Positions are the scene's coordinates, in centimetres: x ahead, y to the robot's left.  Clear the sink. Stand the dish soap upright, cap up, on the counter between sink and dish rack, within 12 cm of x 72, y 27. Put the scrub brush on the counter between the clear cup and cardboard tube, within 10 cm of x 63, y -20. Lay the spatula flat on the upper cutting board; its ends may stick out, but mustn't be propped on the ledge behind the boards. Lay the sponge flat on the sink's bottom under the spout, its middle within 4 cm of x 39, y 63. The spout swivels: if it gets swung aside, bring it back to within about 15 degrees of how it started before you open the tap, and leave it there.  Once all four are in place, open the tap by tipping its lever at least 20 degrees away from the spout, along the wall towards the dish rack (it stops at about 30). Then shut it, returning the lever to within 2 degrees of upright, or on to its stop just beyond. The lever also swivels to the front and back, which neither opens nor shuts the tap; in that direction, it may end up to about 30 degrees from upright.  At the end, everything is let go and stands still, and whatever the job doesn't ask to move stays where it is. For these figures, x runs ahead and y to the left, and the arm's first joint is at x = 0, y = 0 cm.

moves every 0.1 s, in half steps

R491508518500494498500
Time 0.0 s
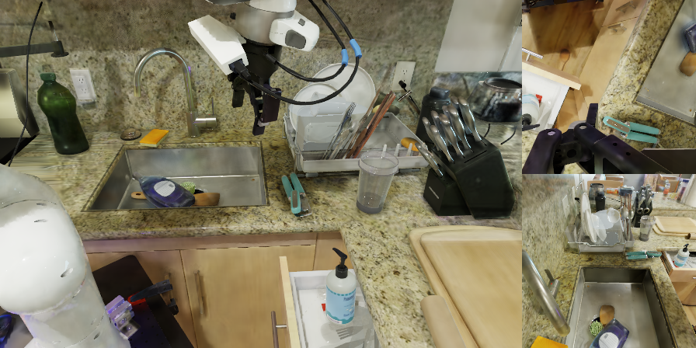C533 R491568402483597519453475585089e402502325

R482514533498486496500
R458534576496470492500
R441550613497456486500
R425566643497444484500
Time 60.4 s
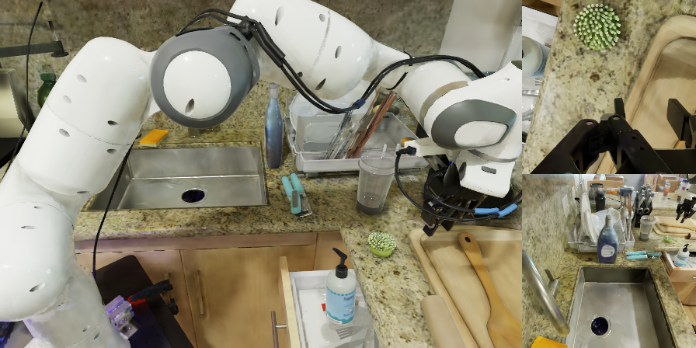C533 R589621387494599512591501541046e476530361

R355496609477402485500
R351492609481402481500
R349490611485400479500
R345488613489402479500
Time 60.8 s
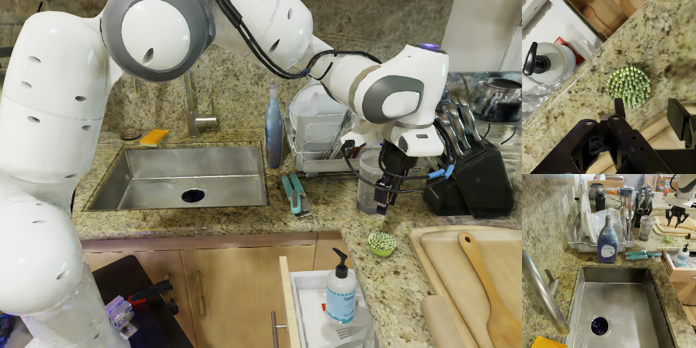C533 R567621406500600498560501580046e461518366

R343486613491404478500
R345484611495408480500
R347482609497410480500
R349480607501414484500
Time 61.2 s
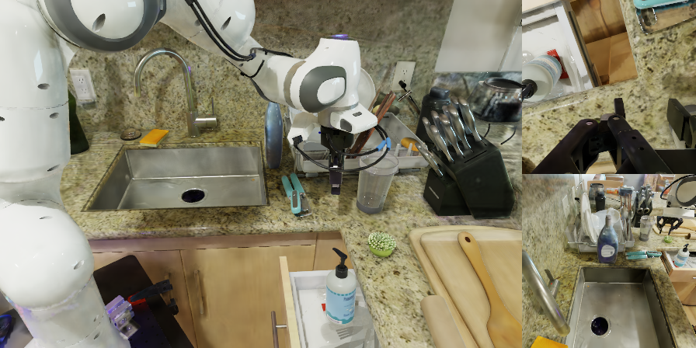C533 R543621425511599496518502598046e446509364

R353478605503418486500
R355476605503422488500
R357474605504426490500
R357472607502432494500
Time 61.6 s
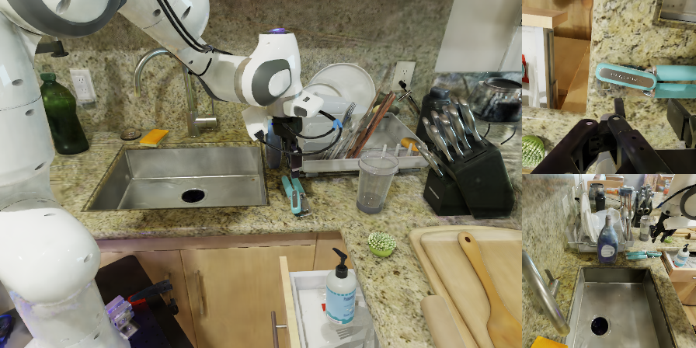C533 R517620442515599503478501598046e435505360

R359472608502436496500
R361472610502438498500
R363472612502440498500
R361474612504442498500
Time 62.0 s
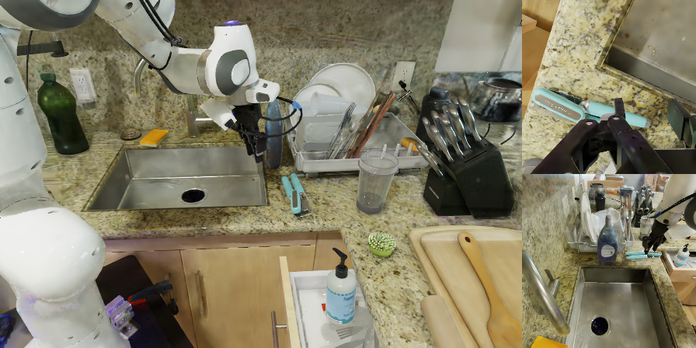C533 R495618455515599507452501588046e429503359

R357474613504446498500
R353474611508448496507
R351474611510450494507
R349472609514452491511
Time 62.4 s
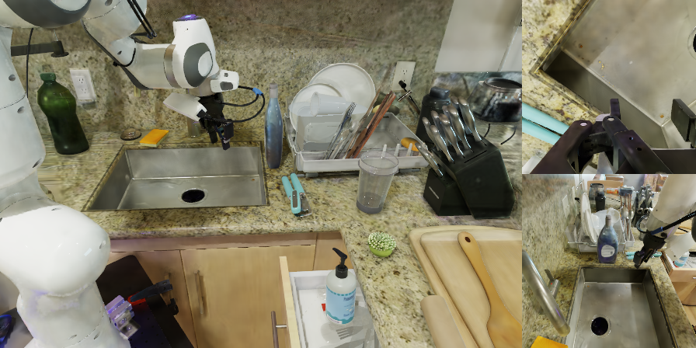C533 R466616472513598513428500569054e424503360

R349472607517456487505
R355472601519460487510
R359474596523466487506
R390476579521476489510
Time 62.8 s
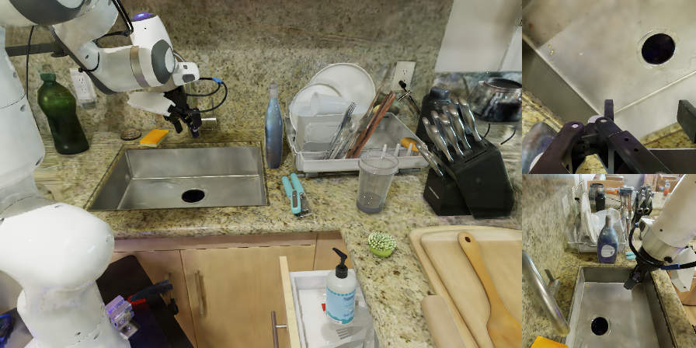C533 R441614484516596525414501551064e420503361

R421480566518484491505
R445482556514488493506
R457484554514492495500
R435486565518488495508
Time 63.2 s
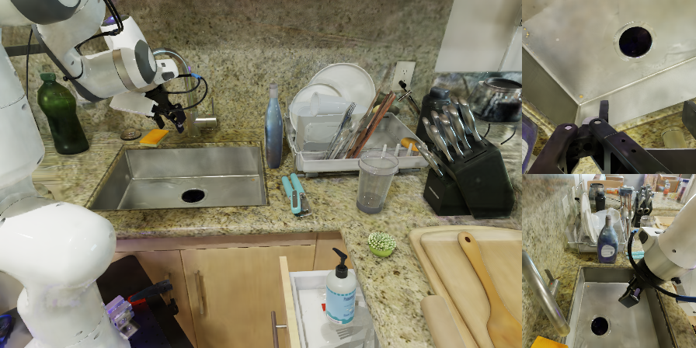C533 R431612488518593531410502544071e418503362

R408488580522482495506
R375502602528470493512
R356516619532462494507
R361540640532454496509
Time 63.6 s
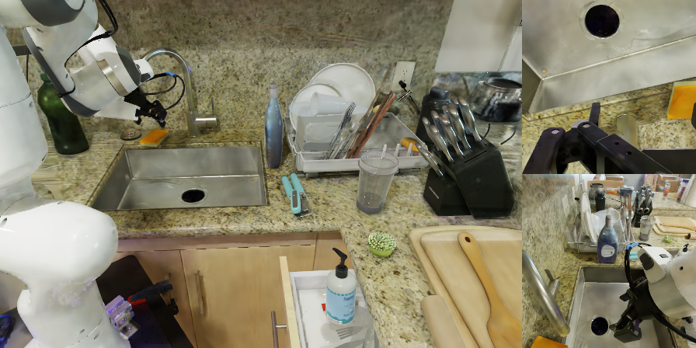C533 R410613498516586548404503527085e417505367

R375560656530448499500
R417568654526452501505
R451572648520460503500
R482558625516472503500
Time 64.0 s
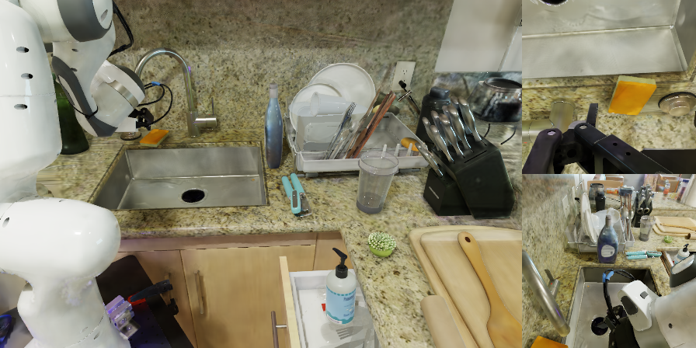C533 R395623510502581559400501501088e419512382

R495538606512482503500
R502516584510490500500
R507498568508496498500
R509490556508498498500
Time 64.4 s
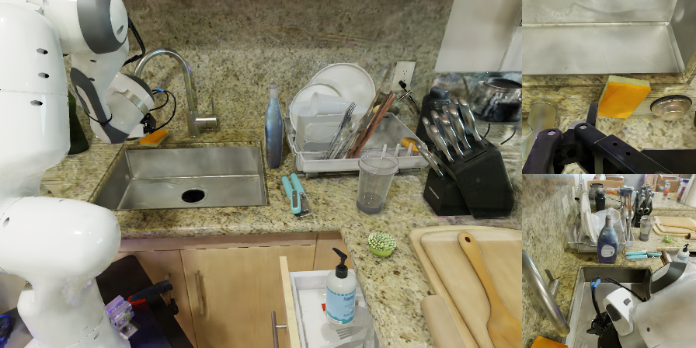C533 R393628516497580560400499495088e420517389

R514486551508500498500
R516488549506500498500
R518490547506502498500
R514492543
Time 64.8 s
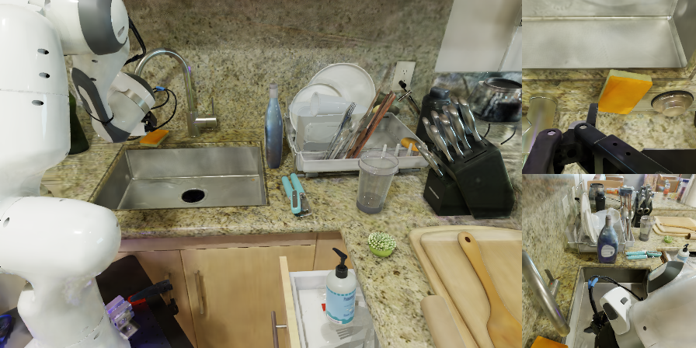C533 R394627519497579562400500495088e420518390

R510494535
R505494524
R499492514
R498494504
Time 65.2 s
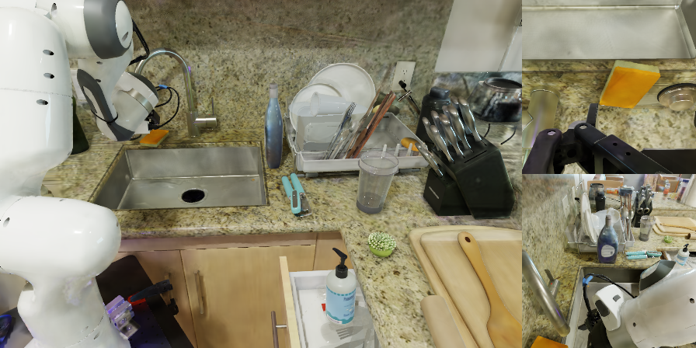C533 R395627523497578563400500495088e420520392

R498494498
R500498494
R502498494
R504498494
R502498494
R502498494
R502498494
R502498494
R502498494
R500512504
R499528516
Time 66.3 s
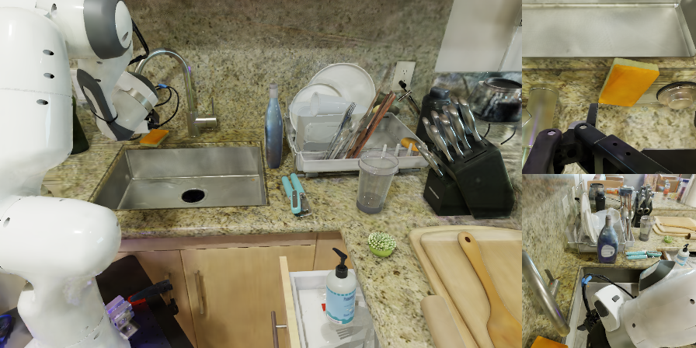C533 R395627523498578563400501495088e420521393

R494564544
R487600573
R483620597
R481628609
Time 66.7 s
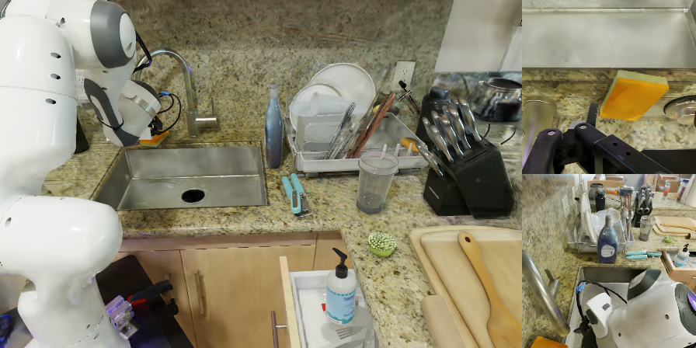C533 R395637528499579562400502496088e419527400

R483608599
R486582583
R491548562
R492524544
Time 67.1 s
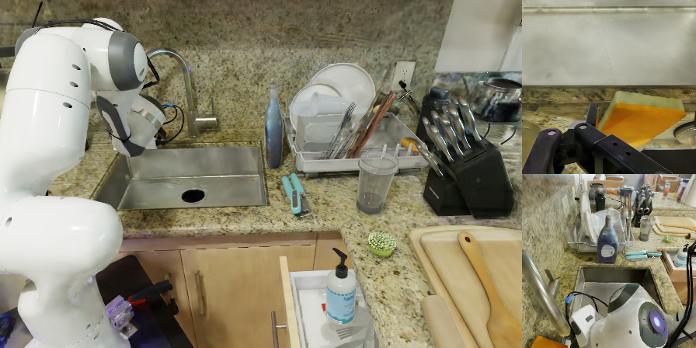C533 R394649537498579562400501496088e418539409

R493510532
R493506524
R493508518
R495510514
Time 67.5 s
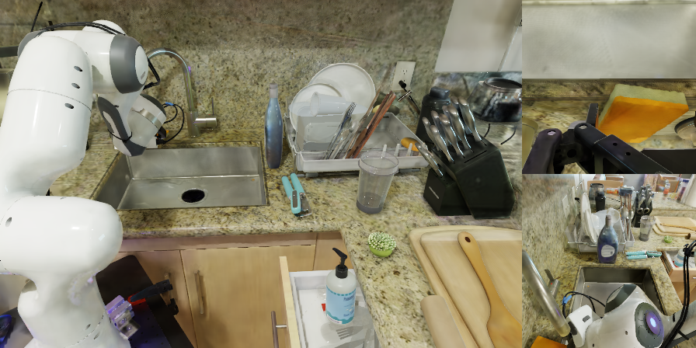C533 R393648539498578563400501496088e418540410

R495512512500498502460
R496510508500498502460
R498506506500500502460
R496502504500500502460
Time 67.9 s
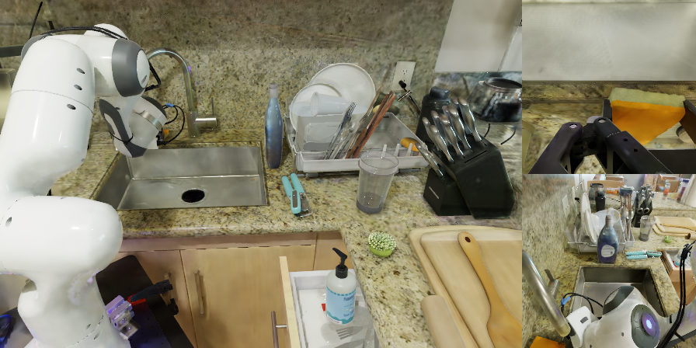C533 R393650541498578563400501496065e418542411

R496500500500500502460
R498500498500500502460
R498500496500500500460
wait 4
R501488480500492500490
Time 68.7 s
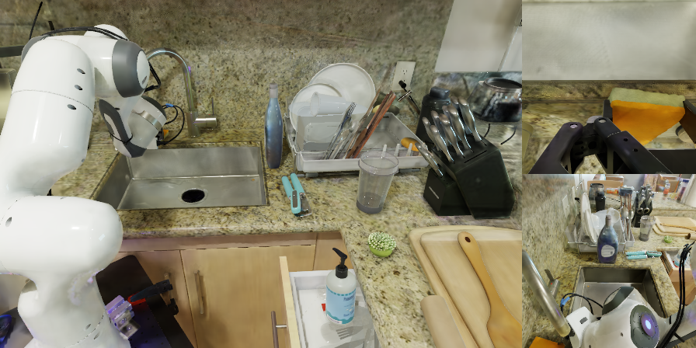C533 R393650541498578563400501496065e418543411

R502478462500486500490
R513476435500470500490
R526476411498456500490
R534476406498452500490
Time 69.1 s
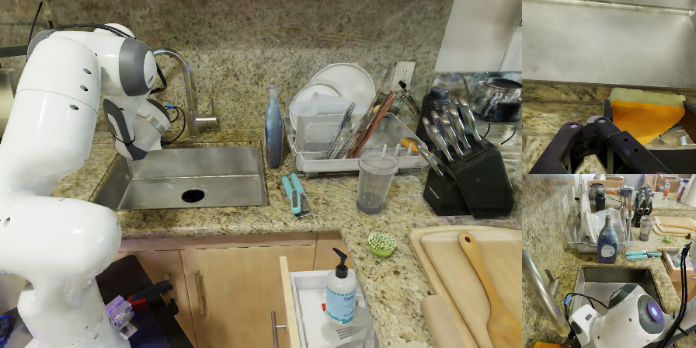C533 R392649536488577562402500481065e425541409

R538476410498452500490
R534478415500450498490
R524482419500446498490e669512438
R518490425500442498490
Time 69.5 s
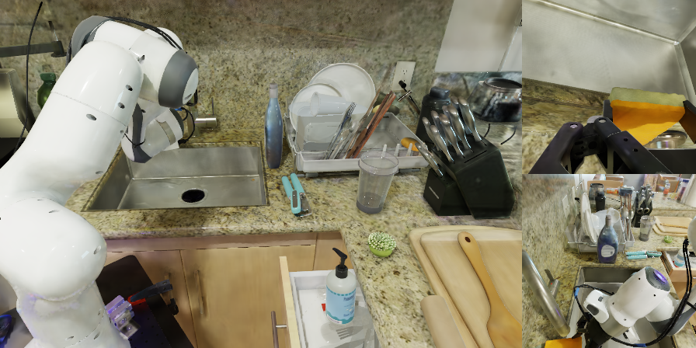C533 R398647525474578557409501458065e447540402

R515494433500438500490
R515494441500436504490
R515494447500432506490
R510492452502432508490
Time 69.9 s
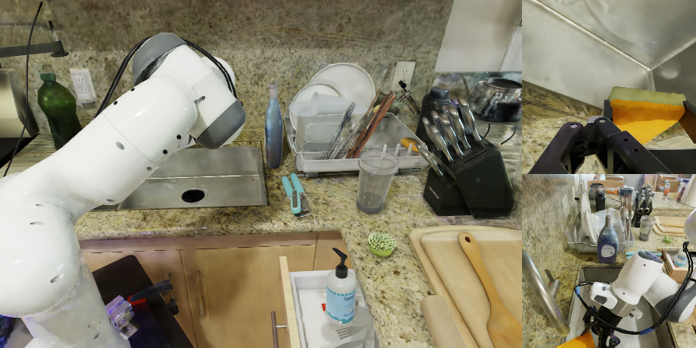C533 R402647516459580544427501431065e470551393

R506490458504434508490
R501490468504446508490
R499490480504460506490
R498492492502476504490
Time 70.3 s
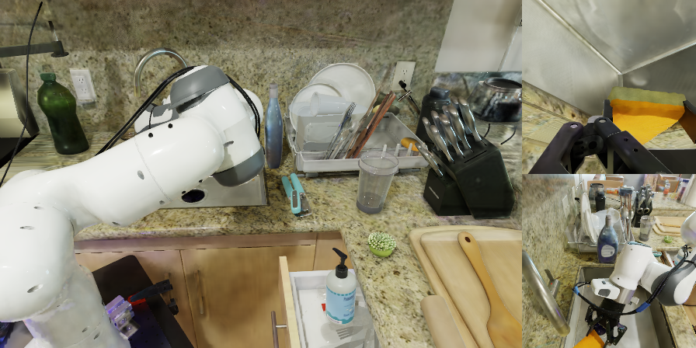C533 R404647511447578534446500416065e481562386

R498492498500486502490
R500492500500492500490
R504492500
R508494500
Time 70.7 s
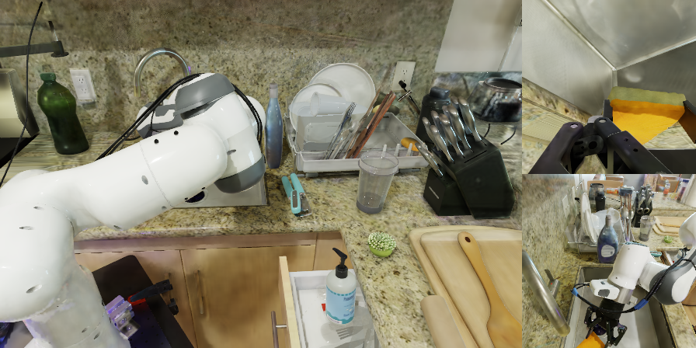C533 R402646511444577532451500413065e482566386

R510494500
R510494500
R508496500
R506498498
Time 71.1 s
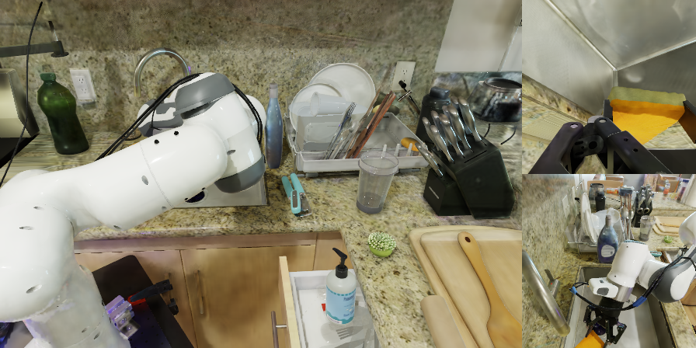C533 R403646511444577531452500412065e482566386

R504500498
R502502498
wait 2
R498522498
R498542498
R496592498
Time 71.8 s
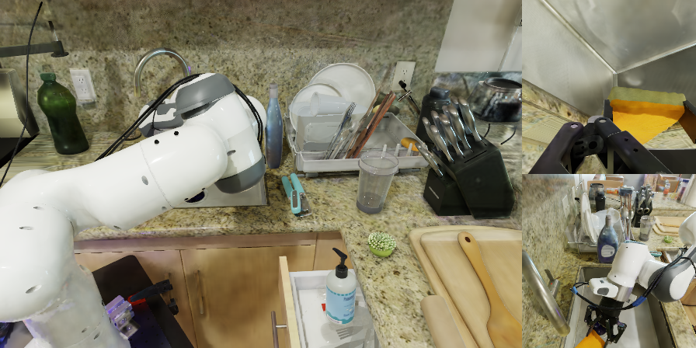C533 R404648510445578530452500412065e482567387

R490636500
R484668507
R479684515
R477672521506502502490e463596554
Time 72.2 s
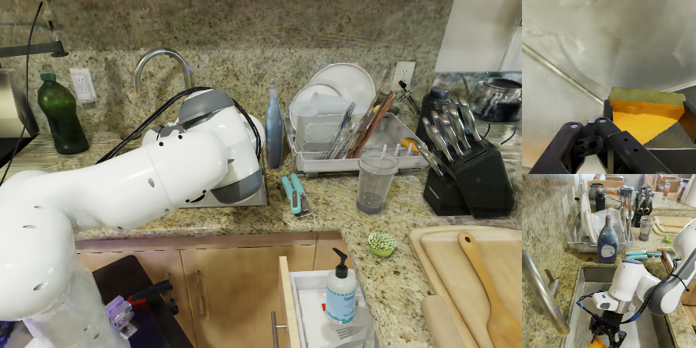C533 R404670508445579528452498412065e480575390

R479656523506502502490e458588550
R485616525506502500490
R489580528506502498490
R491544526506502498490
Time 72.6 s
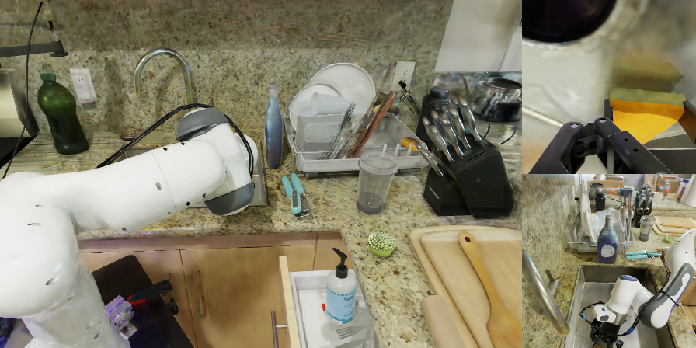C533 R402687509444578529452498412064e476585395

R493522520
R493514514
R492512510
R490512508
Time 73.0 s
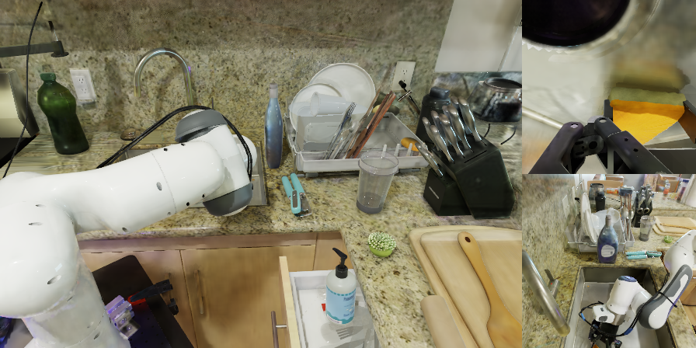C533 R403688510445578529452499412064e476586395

R490512508
R490512506
R494510504
R496508502
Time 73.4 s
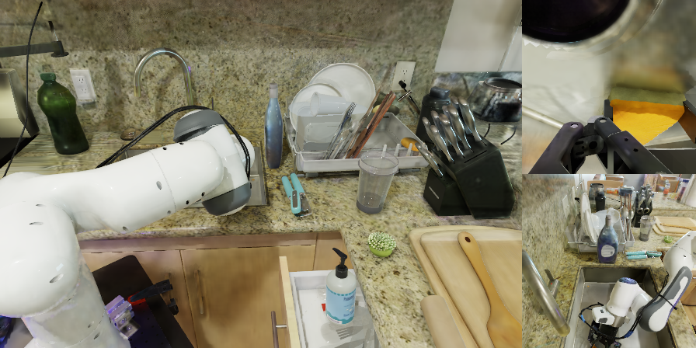C533 R402689511445578531452500412064e475586396

R500506500
hold
hold
hold
hold
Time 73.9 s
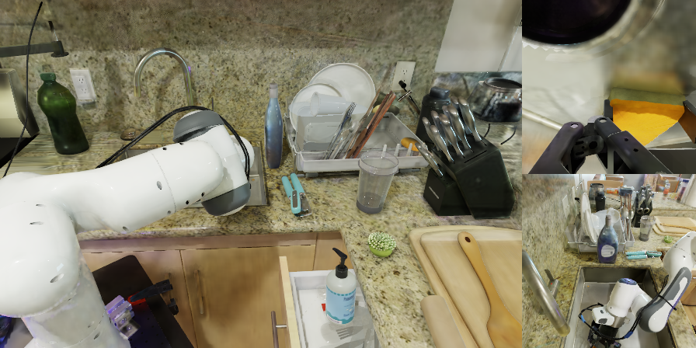C533 R401689511445578531452500413064e474587397

R500500498498500500518
R500500498500500500518
R500500498500500500518
R500498500500500500512
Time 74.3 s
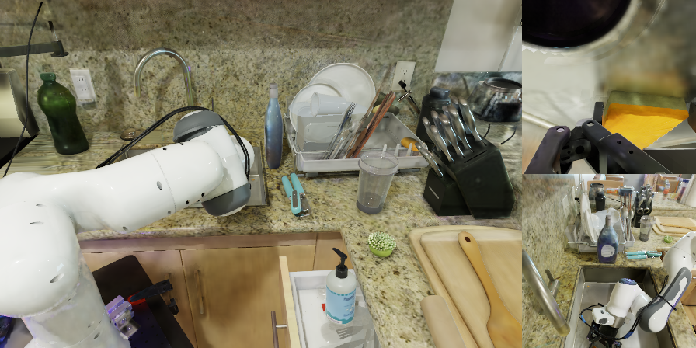C533 R402690511445578531451500413081e474587397

R500496500
R500496502
R500496502
R500496502
R500496502
R500496502
R498496500
R498496500
R508482494
R519468489
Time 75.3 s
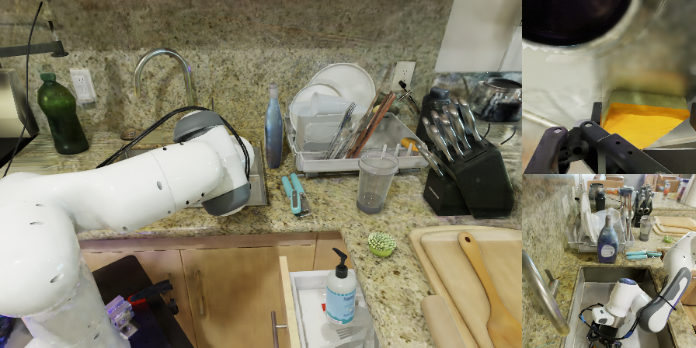C533 R402689512445577531451500413082e475586396

R543436478498502500500
R564406463498504500500
R576370460496516504500
R580348458492528508500e549362426
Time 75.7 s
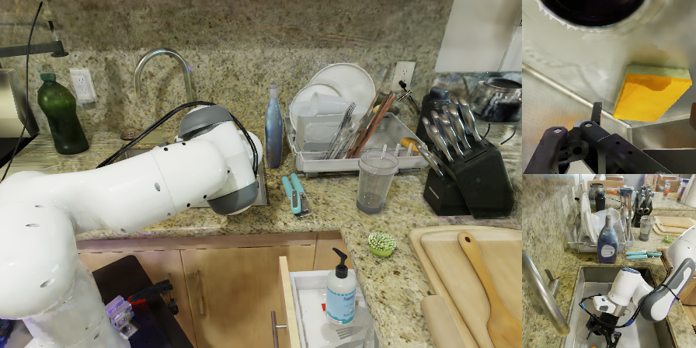C533 R409676513445575537446502416082e479580391

R574332463488540509500e533342427
R567326471487548511500
R565326481489554512500
R567330487491558512500
